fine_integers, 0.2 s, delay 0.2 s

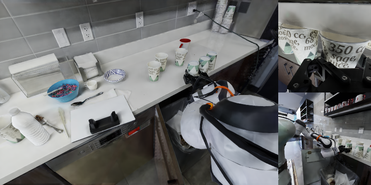R 642 -150 60, 88 -43 20, 44 90 -1, 74. Camera 173 502 538, 66 -36 -66, -52 -85 -6
64150,-15030,6024,3026,13471,-3945,7410

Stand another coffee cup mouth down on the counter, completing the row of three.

64388,-15434,6214,3272,13338,-4110,7492
